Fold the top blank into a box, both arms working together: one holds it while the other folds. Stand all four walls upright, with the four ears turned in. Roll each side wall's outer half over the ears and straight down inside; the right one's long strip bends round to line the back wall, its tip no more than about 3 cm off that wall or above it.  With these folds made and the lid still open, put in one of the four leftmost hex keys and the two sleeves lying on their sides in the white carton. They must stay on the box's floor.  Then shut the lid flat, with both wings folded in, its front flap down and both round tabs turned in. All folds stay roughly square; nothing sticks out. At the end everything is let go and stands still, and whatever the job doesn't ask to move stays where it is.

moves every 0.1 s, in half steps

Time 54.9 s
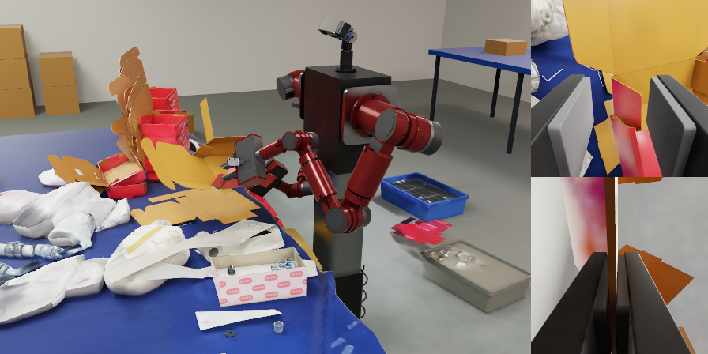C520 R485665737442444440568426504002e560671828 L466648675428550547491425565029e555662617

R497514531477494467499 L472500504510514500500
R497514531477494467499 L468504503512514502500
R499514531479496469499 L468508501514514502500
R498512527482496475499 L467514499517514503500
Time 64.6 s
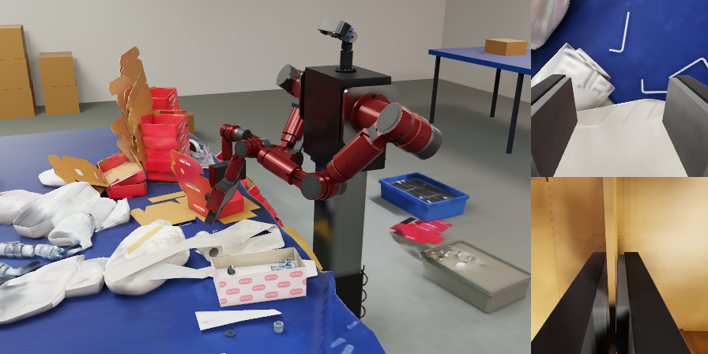C520 R463709770500600503422502437007e511671800 L454691678462592513531499595047e538645637

R500500500500500500519
R500500500500500500508
hold
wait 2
R500470500
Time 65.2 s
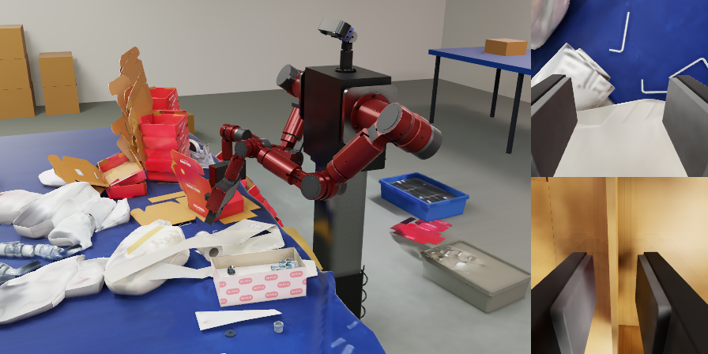C520 R463708770500600503422502437021e510671799 L454691678462592513531499595047e538645637

R500440500
R497424492498488500500
R496418490498476500500
R493440483498450500507
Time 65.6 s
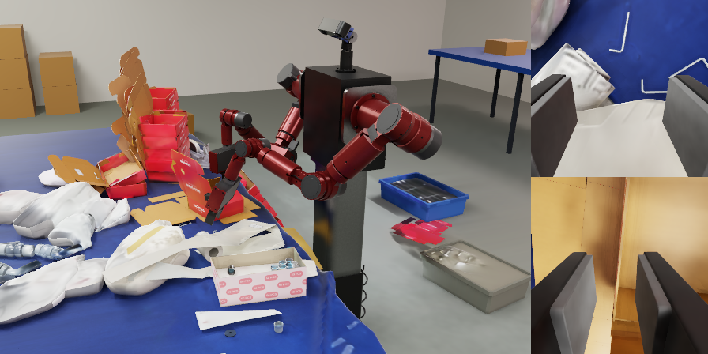C520 R463693769500600503433502425023e503666795 L454691678462592513531499595047e538645637

R490466475498426500507e474482488
R491474479498420500509e476484492
R494476475498420498507
R492476477500422500508
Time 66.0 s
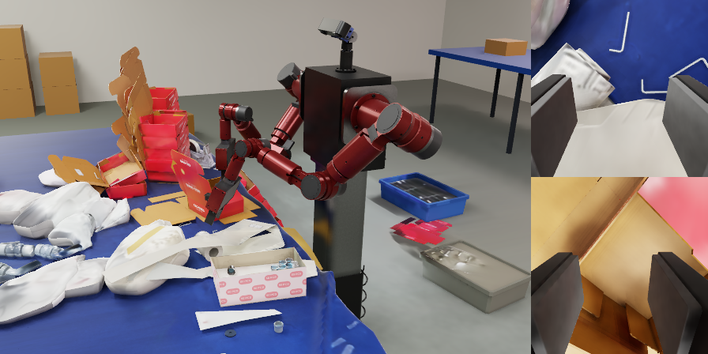C520 R462687764500600501490501401037e497663794 L454691678462592513531499595047e538645637

R493474479500420500506
R493474479498420500507
R491476479498418500506
R491480483500434500506
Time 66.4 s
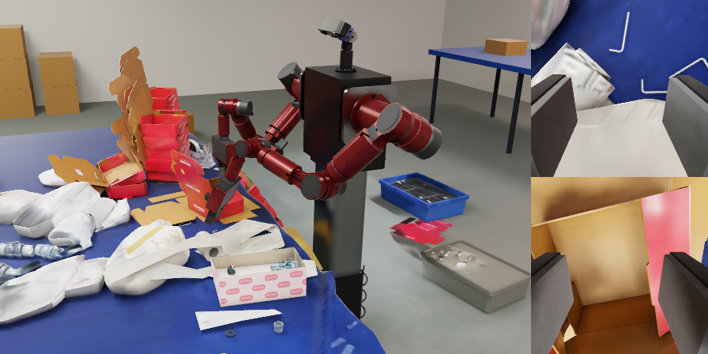C520 R460682759500600500549500413047e490658795 L454691678462592513531499595047e538645637

R494482487500448500505e479482495
R497490492500472500500e493492493
R498498498
R500500500
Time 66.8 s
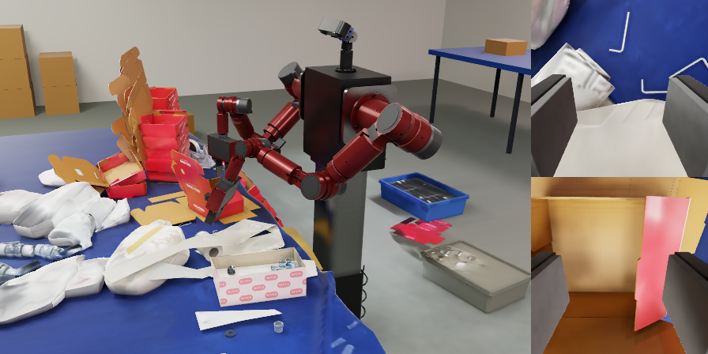C520 R459680758500600500564500423050e488656794 L454691678462592513531499595047e538645637

hold
hold
R505514471
R513530441
R519544426502502500500
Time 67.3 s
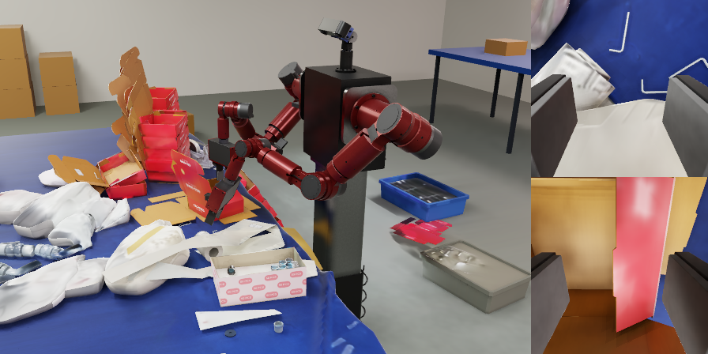C520 R461685749500600500563500422050e490657792 L454691678462592513531499595047e538645637

R519554418
R511564456
R503570493
R497574509500502498505
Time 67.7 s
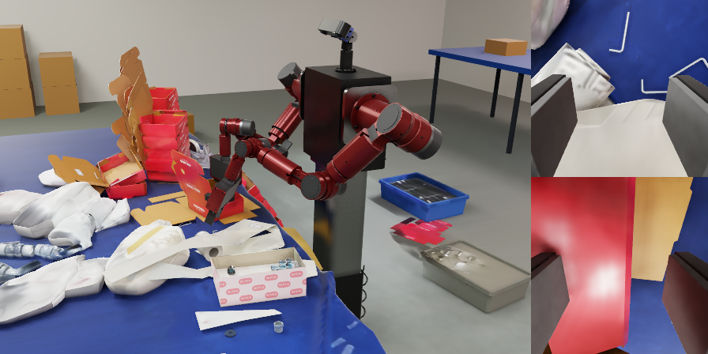C520 R462699741500600500563500422052e495659790 L454691678462592513531499595047e538645637

R498574512500502498505
R502564510502500500488e528520510
R503554504502500500487e526516500
R509532493500500498476
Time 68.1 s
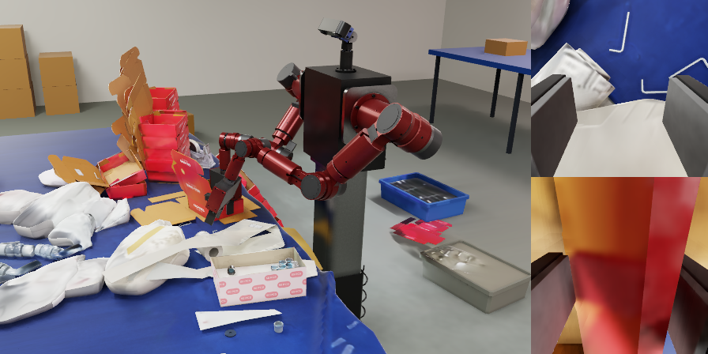C520 R462711742500600500562500422037e499663792 L454691678462592513531499595047e538645637

R509512494502500498479
R509504493500500500481
R509502491500500500485
R505500495500500500494
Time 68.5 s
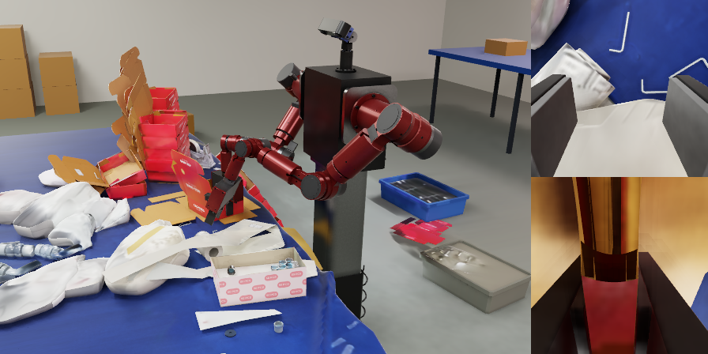C520 R463712740500600500562500422012e500663791 L454691678462592513531499595047e538645637

hold
R500490500500500500510
R500478500500500500510
R498436500500500500514
